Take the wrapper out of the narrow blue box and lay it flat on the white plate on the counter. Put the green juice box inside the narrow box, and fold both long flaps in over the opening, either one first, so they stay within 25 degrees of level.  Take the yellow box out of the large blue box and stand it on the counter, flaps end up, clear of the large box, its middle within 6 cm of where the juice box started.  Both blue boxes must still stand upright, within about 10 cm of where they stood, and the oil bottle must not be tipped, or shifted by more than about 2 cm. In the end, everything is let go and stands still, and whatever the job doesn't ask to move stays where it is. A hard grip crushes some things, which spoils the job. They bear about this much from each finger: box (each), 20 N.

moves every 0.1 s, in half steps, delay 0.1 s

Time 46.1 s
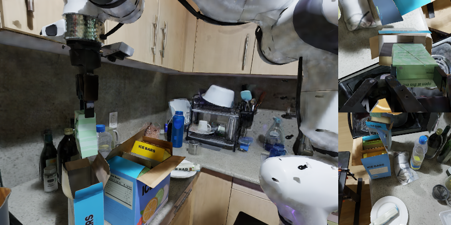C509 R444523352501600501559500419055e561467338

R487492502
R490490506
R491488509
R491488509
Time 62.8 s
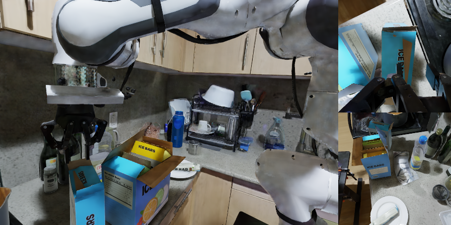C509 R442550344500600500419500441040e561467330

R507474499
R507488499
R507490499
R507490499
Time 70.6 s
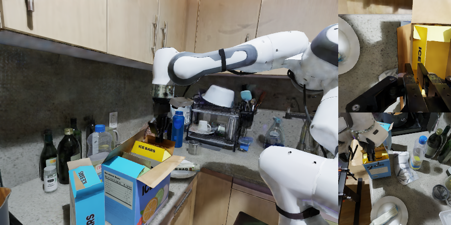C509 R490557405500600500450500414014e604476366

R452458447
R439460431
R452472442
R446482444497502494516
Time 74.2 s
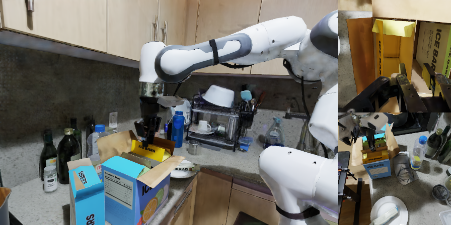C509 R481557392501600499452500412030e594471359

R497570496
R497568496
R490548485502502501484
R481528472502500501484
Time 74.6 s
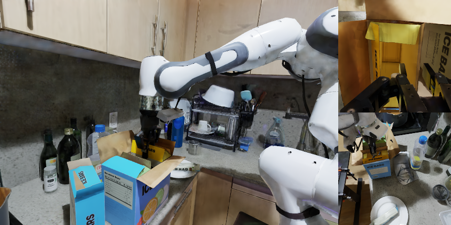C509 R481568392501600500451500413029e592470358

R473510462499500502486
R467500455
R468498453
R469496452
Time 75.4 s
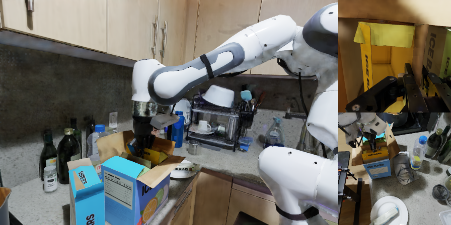C509 R477570385501600501453501412014e588469356

R496416498e526502498
R502392496e532502499
R511390501501504498540
R517396507505502496540
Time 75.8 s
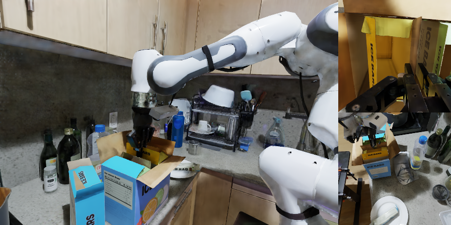C509 R475563386500600501452501412014e589469356

R526418519511502492540
R531436530516502491540
R527458526514502491540
R519474515510504494535
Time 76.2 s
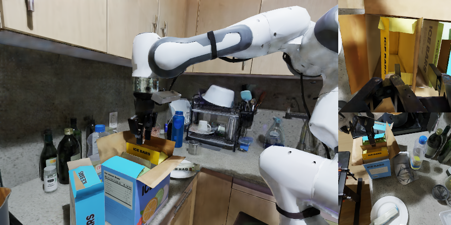C509 R477551389503600506453507412049e591469354

R514482508505504496526
R512484504504504497517
R510484503504504497508
R510484503
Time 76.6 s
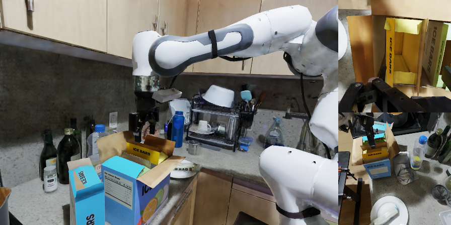C509 R478550390504600508453509412080e592469354

R508486502
R504490500
R503494499
hold
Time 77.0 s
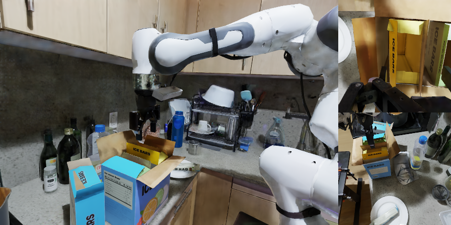C509 R479548390506599510451511413080e592469354

hold
hold
hold
hold
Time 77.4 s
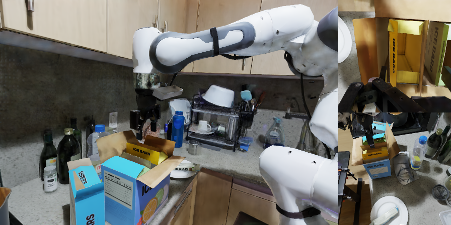C509 R480548390506599509451511413080e592469354

hold
R501526503
R503550506503500499500
R505572512
R501584514504500500500
R499582515
R495576513
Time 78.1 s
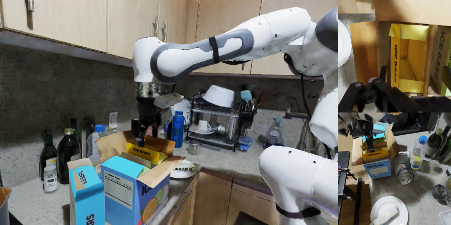C509 R481556391507599510452512413080e592469354

R492570514
R492566514
R494566515
R494566515e465490481
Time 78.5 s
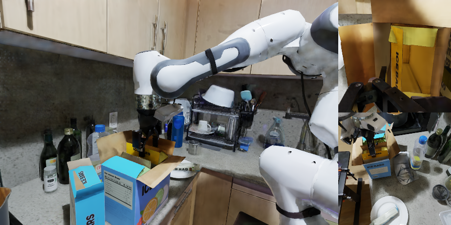C509 R482565392508599511451513414080e590468354

R492550511e471492482
R491532509
R489520508
R489512508
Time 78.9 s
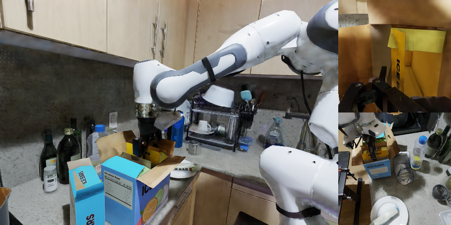C509 R483570393508599512451514414080e588468352

R490510506
R490510506
R493510505499498502487
R496508503499500502487
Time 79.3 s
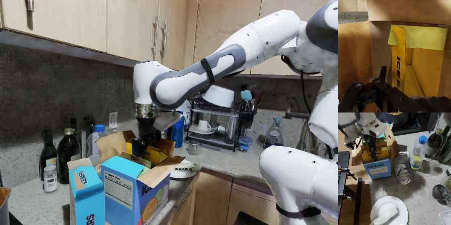C509 R482571393507599512451514414080e587468352

R497506501500500500490
hold
hold
hold
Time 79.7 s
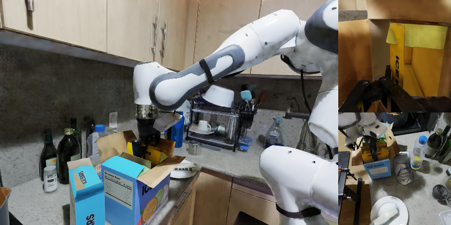C509 R481572394506599512451514414068e586467351

hold
hold
hold
hold
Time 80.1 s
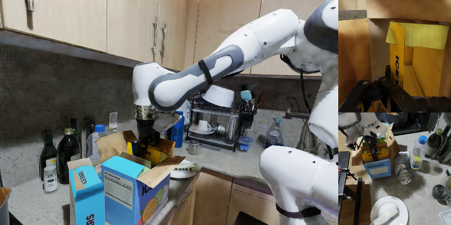C509 R481572394507599512451514414068e585467351

R501480498494500503500
R500462496487500507500
R500446496481500510500
R501432498478500511500
R507442499483500507500
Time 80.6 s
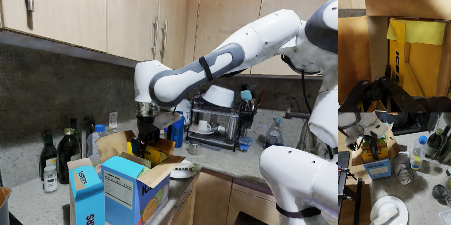C509 R480569394503600508451508414068e587468352

R510460499489500503500
R512476495493498501500
R511486492
R510490494
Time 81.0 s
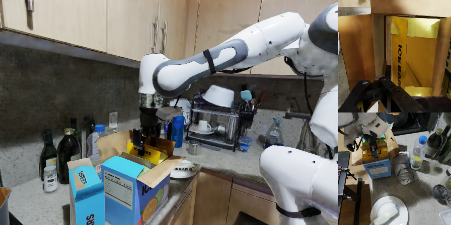C509 R480564394499600503450502413068e591469354

R510490494
R507490495
R504490497
R499492497
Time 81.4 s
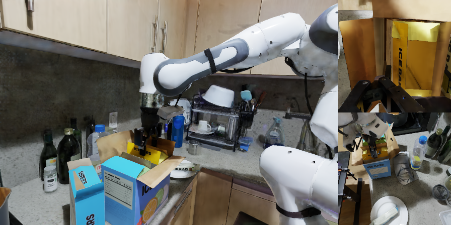C509 R481564394501600502451502413068e592469355

R497496496
R496498498
hold
hold
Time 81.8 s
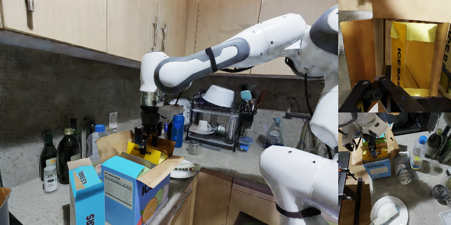C509 R481563393501600501451501413068e593469355

hold
hold
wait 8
R500508500512500495512
R498516499522498489512
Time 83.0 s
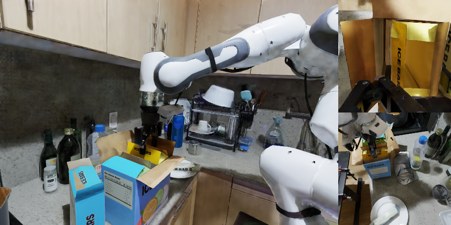C509 R481563393501600501451501413069e592469355

R499526497519500490510
R500534496514500491500
R503538499509500496500
R503530504
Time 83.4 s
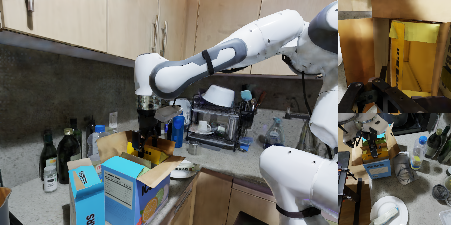C509 R481566393506599508452510413080e589468353

R501526503
R500526504
R500528504
R500530504
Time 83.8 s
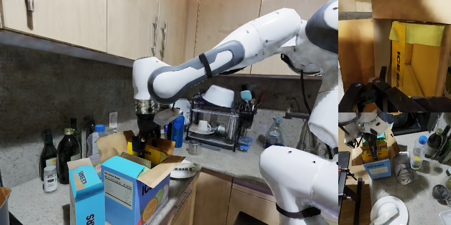C509 R482568394508599510452512413080e587468352

R499530502
R498524499
R496518498
R496514498
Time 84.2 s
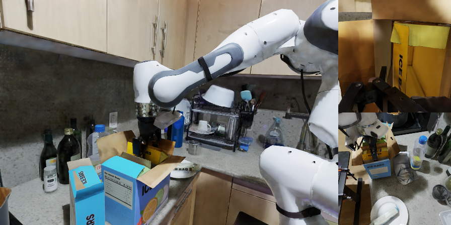C509 R482571394508599510452512413080e586467352

R496512498
R496512498
R496512498
R498510499500500504487
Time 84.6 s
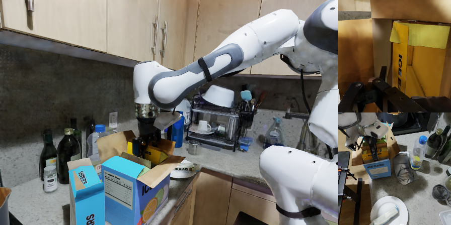C509 R482571394507599510452513413080e586467351

R501506498499500502487
R501502498499500502490
hold
hold
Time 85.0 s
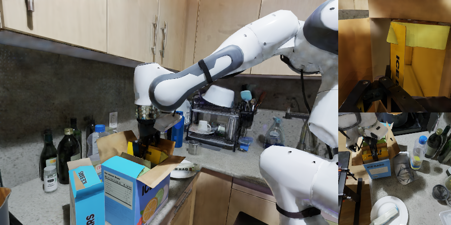C509 R481572394506599511452512413068e586467352

hold
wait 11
R502500501500500500506
R502500501500500500506
hold
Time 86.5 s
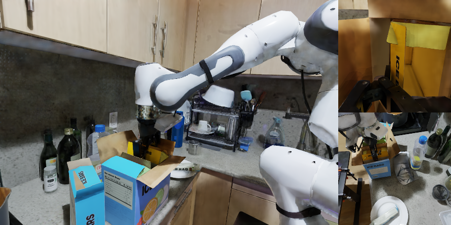C509 R482573394505599510452511413072e586468352

hold
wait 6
R500500500500500500493
R500500500500500500493
R500500500500500500494
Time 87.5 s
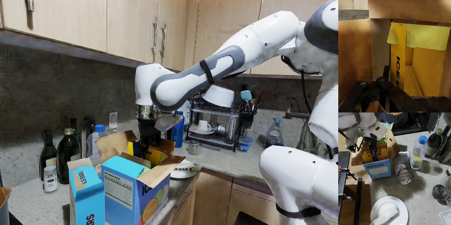C509 R482572394505599510452511413070e587468352

hold
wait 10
R500500500500500500506
R500500500500500500506
R500500500500500500505
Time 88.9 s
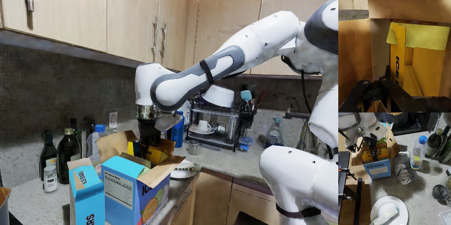C509 R482572394505599510452511413071e587468352

hold
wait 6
R500500500500500500494
R500500500500500500494
hold
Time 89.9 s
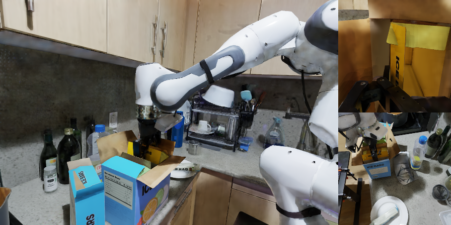C509 R482572394505599510452511413070e587468352

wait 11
R500480500495500502500
R498460499491500504500
R498440499486500506500
R501426498482500508500
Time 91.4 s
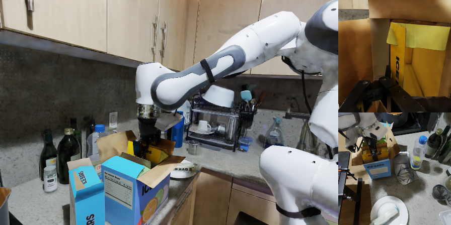C509 R481572394504599510452511413068e587468352

R501438498486500506500
R502456496489498503500
R503476495491498500500
R504486493495498497500
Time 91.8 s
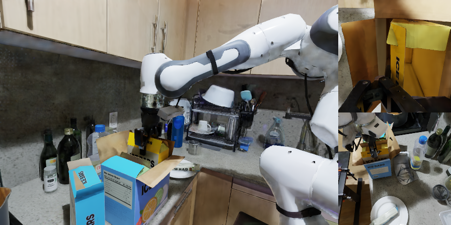C509 R481564395499600504450503413068e593469355

R503490495496498495500
R503492495496498495500
R502492496
R500494500
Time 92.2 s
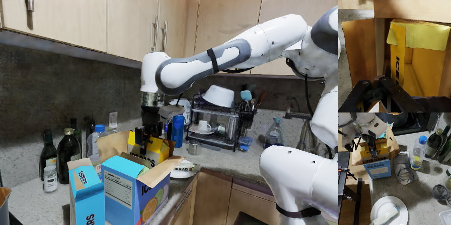C509 R481563394500600502451502413068e593469355

hold
hold
hold
hold
